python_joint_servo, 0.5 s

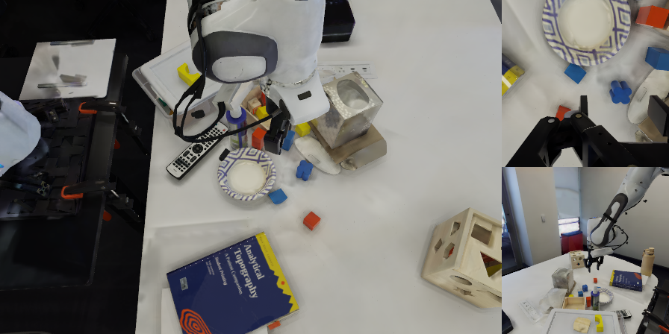R joints -9 30 5 -121 -9 154 28, 579 -42 203, 2 -2 -100, 45 89 -1, 62. Camera 493 -391 783, 3 44 -90, 100 -8 -1
arm.servo_j([-0.164, 0.529, 0.084, -2.119, -0.155, 2.680, 0.491])
arm.gripper.move(0.062)

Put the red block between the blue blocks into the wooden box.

arm.servo_j([-0.245, 0.744, 0.065, -1.843, -0.093, 2.589, 0.482])
arm.gripper.move(0.061)
